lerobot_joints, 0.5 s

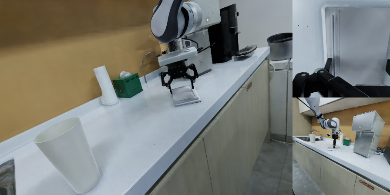R joints 10 22 -14 -115 5 135 43, 597 -45 27, -2 -2 -100, 78 63 -3, 83. Camera 205 457 254, 75 -58 -32, -66 -70 -27
{"j1.pos": 9.5, "j2.pos": 21.7, "j3.pos": -14.3, "j4.pos": -115.1, "j5.pos": 5.3, "j6.pos": 135.2, "j7.pos": 42.6, "grip.pos": 100}

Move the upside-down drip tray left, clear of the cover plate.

{"j1.pos": 8.4, "j2.pos": 21.9, "j3.pos": -13.3, "j4.pos": -116.7, "j5.pos": 7.2, "j6.pos": 138.3, "j7.pos": 39.8, "grip.pos": 100}
